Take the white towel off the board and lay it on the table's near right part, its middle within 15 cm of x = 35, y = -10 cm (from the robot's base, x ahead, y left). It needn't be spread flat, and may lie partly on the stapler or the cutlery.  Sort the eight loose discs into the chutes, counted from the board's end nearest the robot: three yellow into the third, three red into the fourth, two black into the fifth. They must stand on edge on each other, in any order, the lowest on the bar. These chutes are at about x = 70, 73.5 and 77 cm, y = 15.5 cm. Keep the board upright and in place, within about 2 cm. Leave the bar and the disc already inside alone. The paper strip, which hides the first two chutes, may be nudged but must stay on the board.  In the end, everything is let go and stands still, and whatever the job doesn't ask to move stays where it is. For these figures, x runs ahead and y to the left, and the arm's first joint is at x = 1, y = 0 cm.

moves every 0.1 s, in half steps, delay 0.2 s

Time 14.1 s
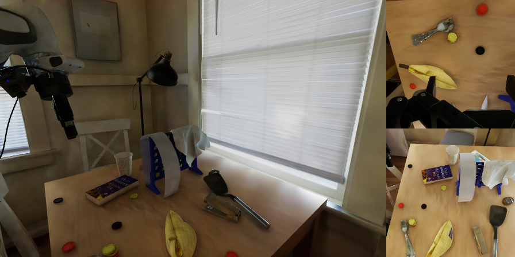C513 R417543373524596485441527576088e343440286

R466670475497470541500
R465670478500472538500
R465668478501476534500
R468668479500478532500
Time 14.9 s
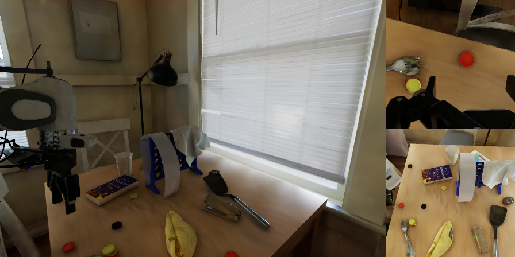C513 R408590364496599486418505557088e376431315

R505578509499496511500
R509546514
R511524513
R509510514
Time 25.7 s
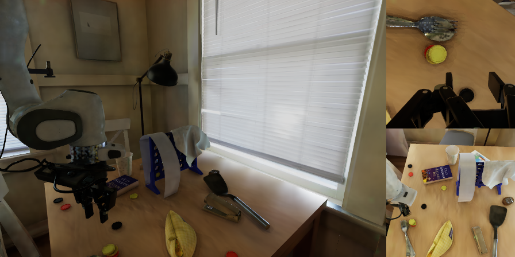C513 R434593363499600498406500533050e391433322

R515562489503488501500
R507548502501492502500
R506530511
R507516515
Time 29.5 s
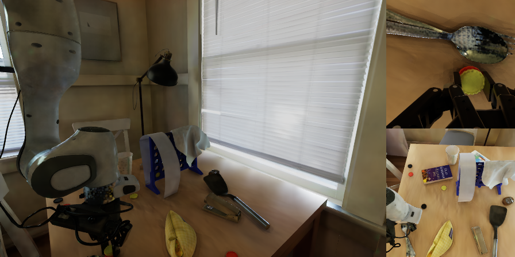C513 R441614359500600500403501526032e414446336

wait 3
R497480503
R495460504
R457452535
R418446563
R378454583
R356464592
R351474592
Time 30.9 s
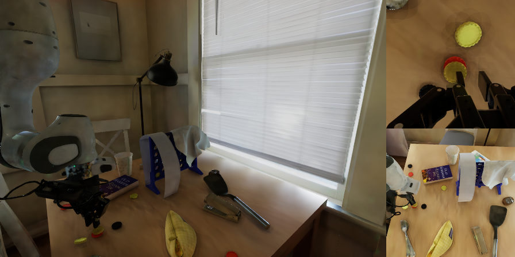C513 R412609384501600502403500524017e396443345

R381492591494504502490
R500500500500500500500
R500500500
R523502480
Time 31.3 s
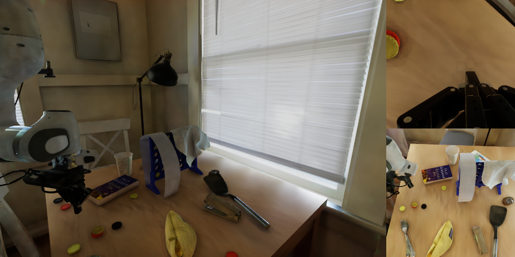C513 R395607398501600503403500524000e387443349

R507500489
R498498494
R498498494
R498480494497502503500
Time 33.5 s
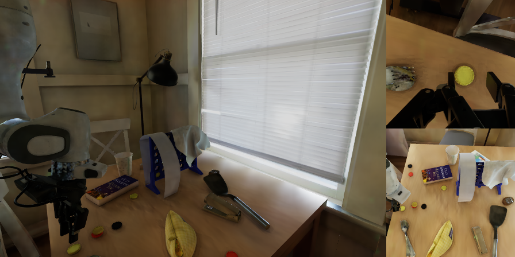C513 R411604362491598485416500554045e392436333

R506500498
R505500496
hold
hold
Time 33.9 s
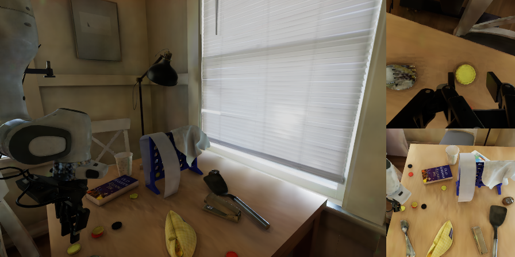C513 R412604362491598485415500553045e393436333

hold
R496500501
hold
hold
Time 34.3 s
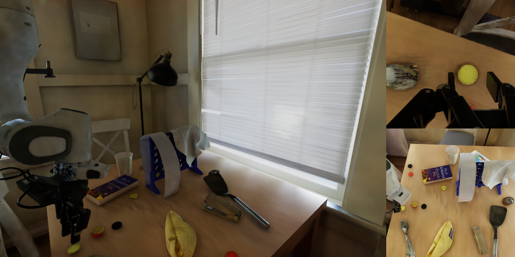C513 R412604362490598485415500553045e393436333

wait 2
R498510501
R498522501497504499500
R499538503
R499552504499506498500
R499552504499506498500
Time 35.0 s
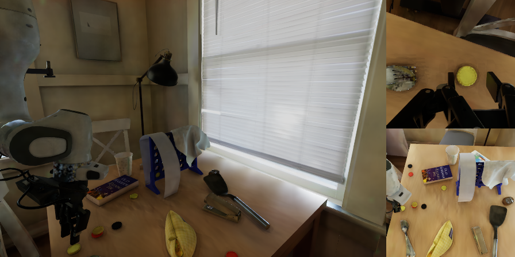C513 R412606362490598485415500552045e395438335

R499548504499506498500
R499536504
R500524506
R500514506
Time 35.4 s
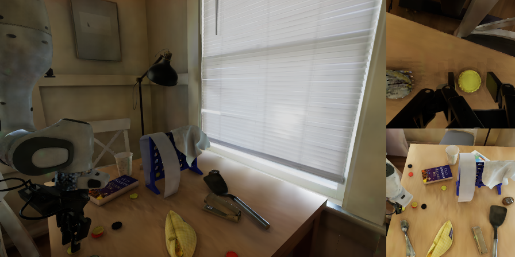C513 R412612361490598484415500553045e399442342

R498506507
R498502507
R498500507
R498500507
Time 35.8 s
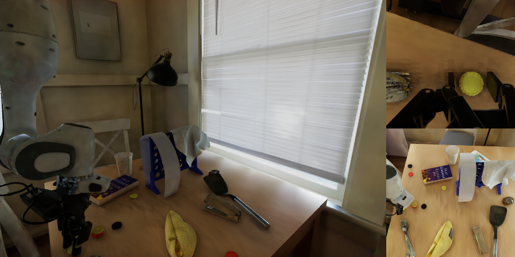C513 R412614361490598484415500553045e400443344

R497500505
hold
hold
hold
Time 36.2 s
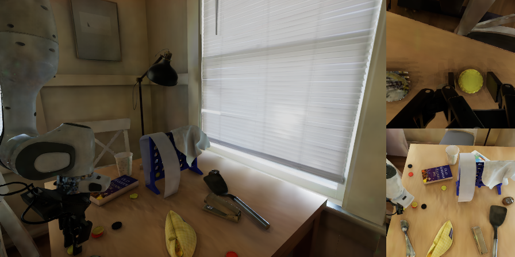C513 R412614362490598485416500555045e400443344

hold
hold
hold
R501500496
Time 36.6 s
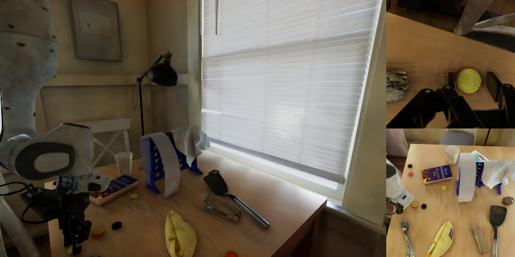C513 R412614363490598485416500555045e400444345

R501500496
R501500496
R501498497500500500460
R501498497500500500460
R501498497500500500460
R501498497500500500469
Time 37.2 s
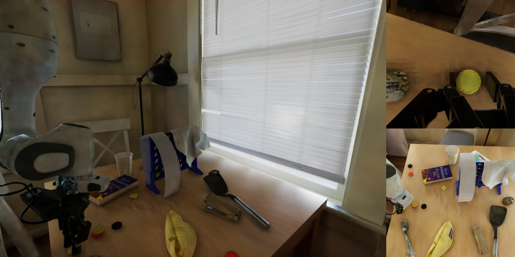C513 R412614362490598485416500555031e400444345

R501498497500500500470
R501498497500498500470
R501498497500498500470
hold
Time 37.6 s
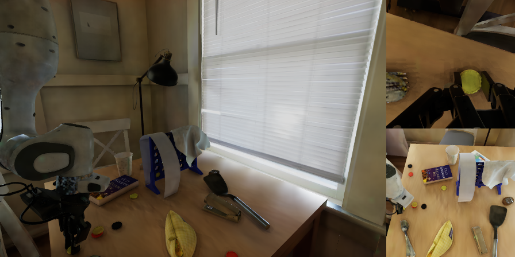C513 R412614362490598485417500555030e400444345

hold
hold
hold
R500476500
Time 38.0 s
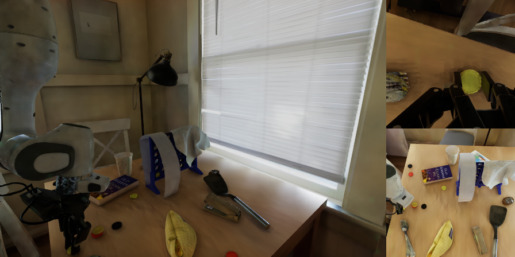C513 R412614362491598485416501555030e399442343

R500454500
R494408508
R488366515
R464370556
R440386592
R414426621
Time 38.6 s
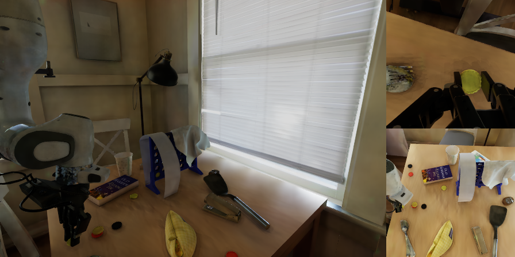C513 R412603365491598484416501554030e393437335

R400460637
R402494642497504503490
R407518645496506506490
R430566612494506506490
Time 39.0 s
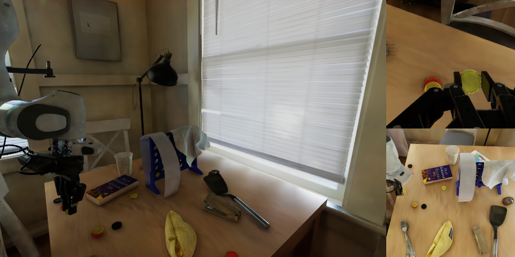C513 R400593382494599487415501552030e384434329

R450608578492506507490
R471622546492506507490
R485620530494506506490
R493594523495504504490
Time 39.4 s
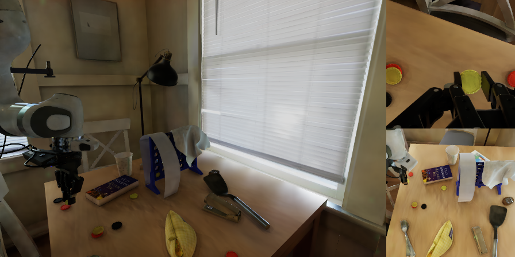C513 R392600394493599487415501553030e385438340

R497568522
R497544524
R495528523
R494518521
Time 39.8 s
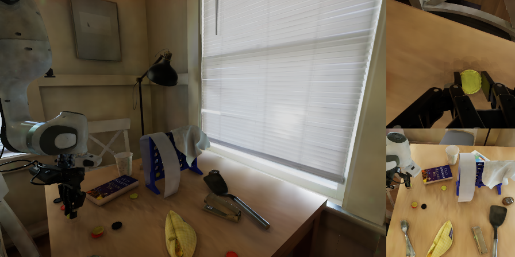C513 R392611394491598485415501553030e390445352

R494512519
R493512517
R495510516
R494510515
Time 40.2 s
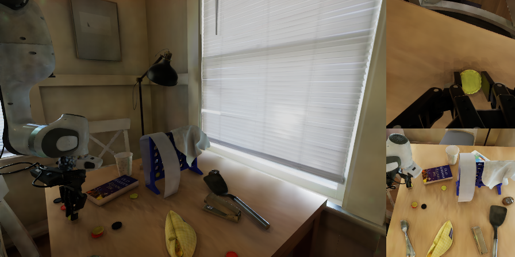C513 R392612395491598485416501554030e390447354

R497510509
R497506505
hold
hold
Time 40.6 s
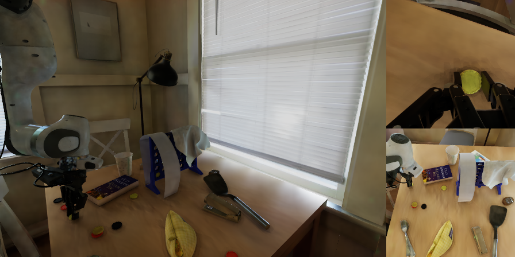C513 R391614397491598485416501554030e391447355

hold
R499500498500500500515
R499500498500500500515
R499500498500500500515
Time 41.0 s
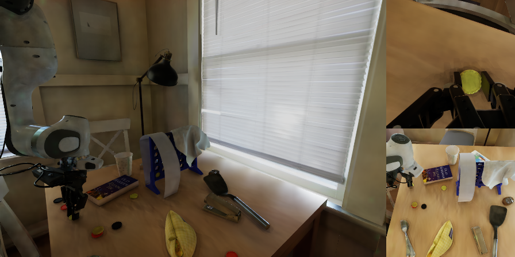C513 R391614397491598485416501554030e391448356

R499498498500500500508
R500498500
hold
hold
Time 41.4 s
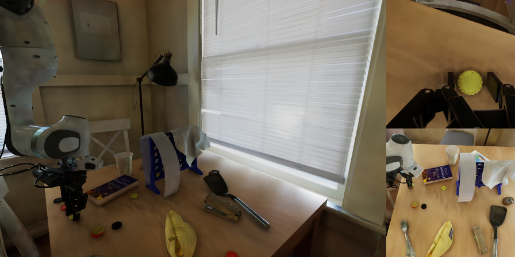C513 R391614397491598484416501554046e391448355

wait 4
R500478500502504499500
R500460500501506497500
R504416499504512494500
R503376491504518492500
R535370459508520491500
R563378430509522489500
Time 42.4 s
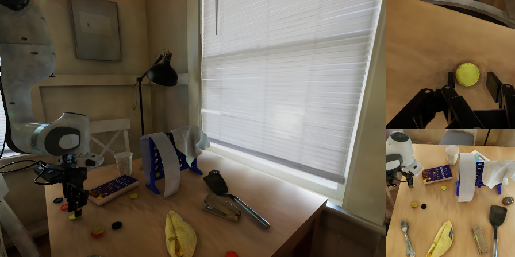C513 R393608399492599488419501559046e389444350

R598414402513520487500
R619448384515518487500
R624478385518512485500
R620498392520508485500
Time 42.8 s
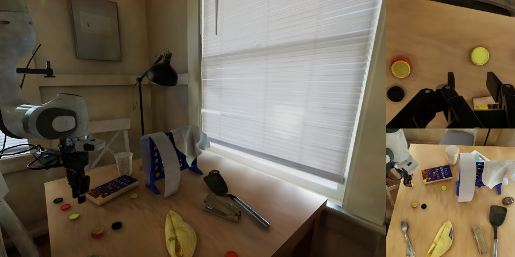C513 R405595392498600494426502567046e387436336

R583526420519504487500
R551550445515502489500
R518554471511502494500
R500556487
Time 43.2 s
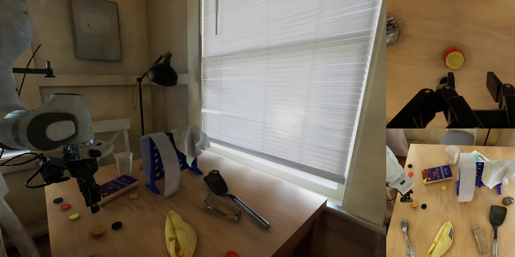C513 R421596380506600505429501570046e390435331

R497542497
R500526500
R507514502
R509506503
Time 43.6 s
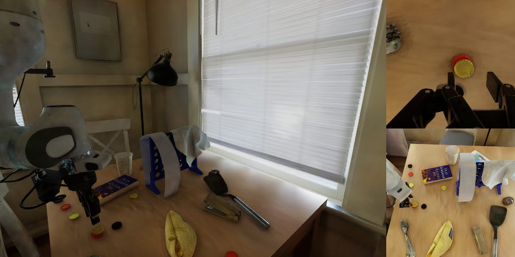C513 R420602378506600507429500571046e394438337

R509502501
R508502499
R506502500
R504502499
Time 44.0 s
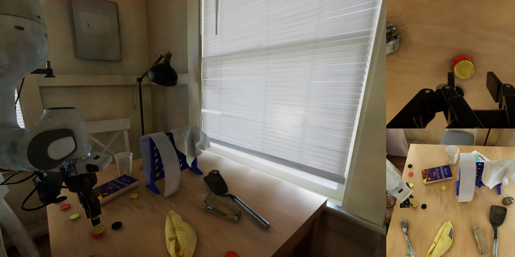C513 R421602378507600507429500571046e394439339

hold
hold
hold
hold
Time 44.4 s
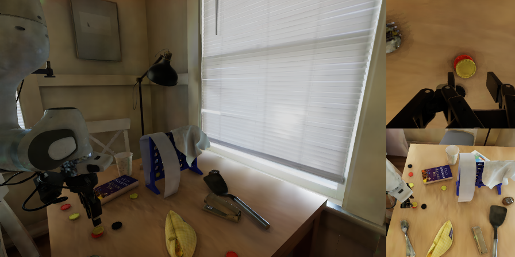C513 R421603378507600507429500571046e394439340

hold
R500512500
R500522500
R500538500
R501550497
R502550499
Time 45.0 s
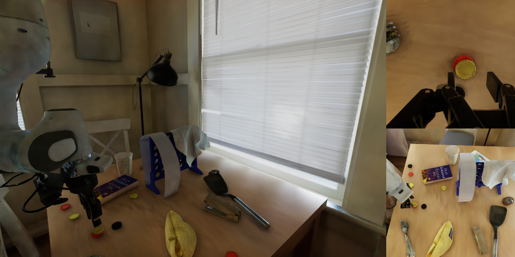C513 R421604378507599507429500570046e395441342

R504546499
R504534501
R504522501
R503512503
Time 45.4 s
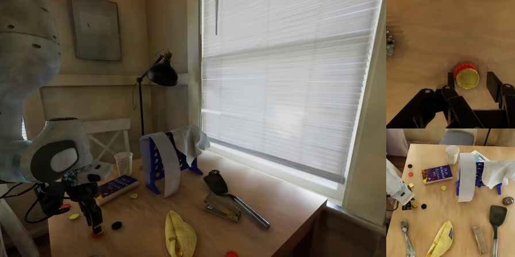C513 R421611378507600507428500569046e397445349

R501506504e492508515
hold
hold
hold
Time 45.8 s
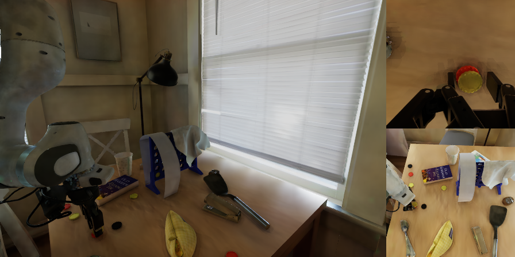C513 R421612378507600507428500570046e398447352

hold
hold
hold
hold
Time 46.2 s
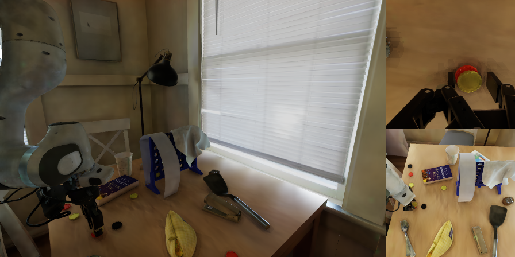C513 R421612378507600507429500571046e397448353

hold
hold
hold
R500500500499500498460
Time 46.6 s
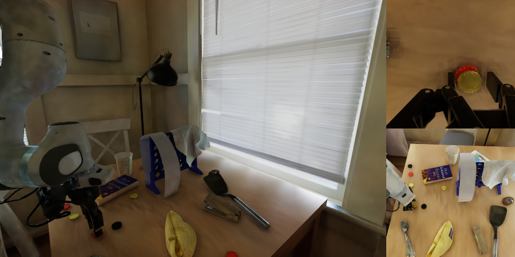C513 R421612378507600507429500571046e397448353

R500500500499500498460
R499500498500500500460
R499500498500502500469
R501500497500502500470
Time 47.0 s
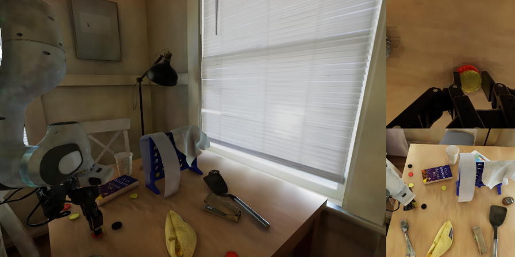C513 R421612378507600507429501570030e396448353

R501500497500502500470
R501500497500502500470
hold
hold
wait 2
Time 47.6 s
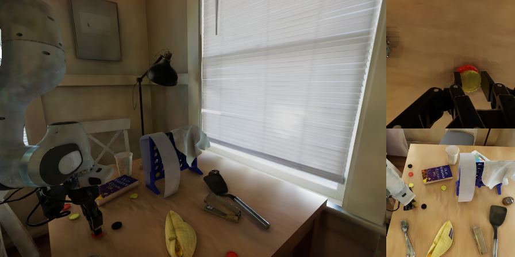C513 R421612378508599507430501571030e396448353

R497476499
R497450499
R499404515
R499360530
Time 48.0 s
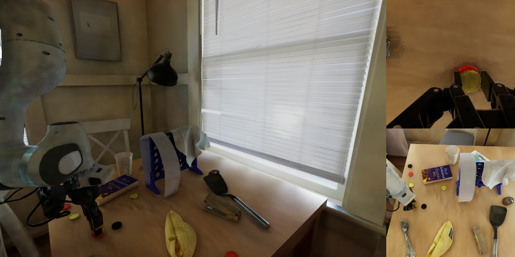C513 R422612379508599507430501571030e396446350

R506368580
R516390617e465448406
R518432644499494496490
R520472660496492499490
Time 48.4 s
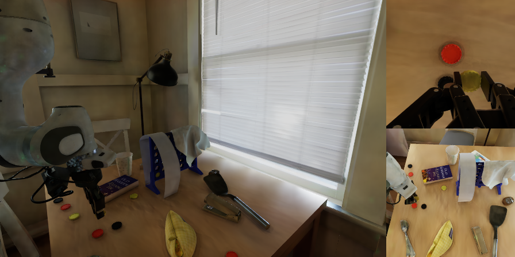C513 R422598389507599508432499573030e394439339

R518536635494494500490
R517588608492494501490
R513620563492496503490
R510630535492498501490
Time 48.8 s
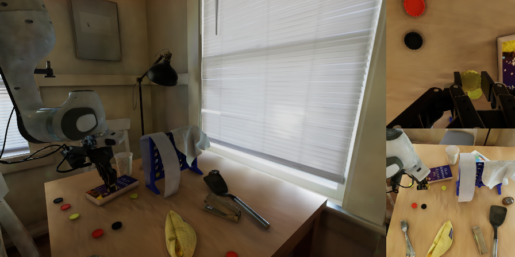C513 R424595410508599510430499571030e394441342

R511602520
R509570516
R509538516
R508516516
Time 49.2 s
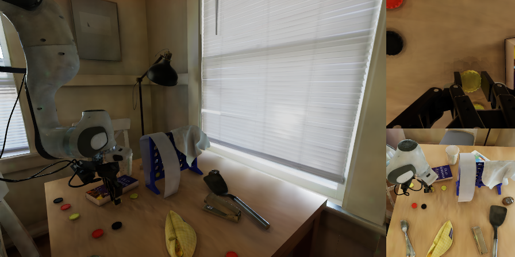C513 R424612412506600506430500572030e399450355

R507504515
R506500513
R504500511
R503500509
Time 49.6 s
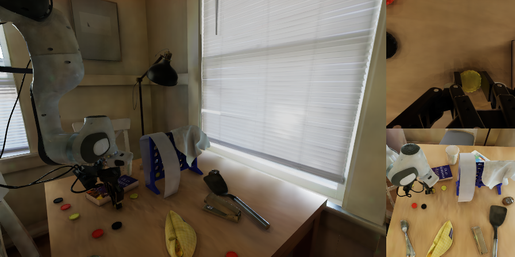C513 R425614413507600506430500572030e399453358

R503500509
R503500508
R502500506
hold
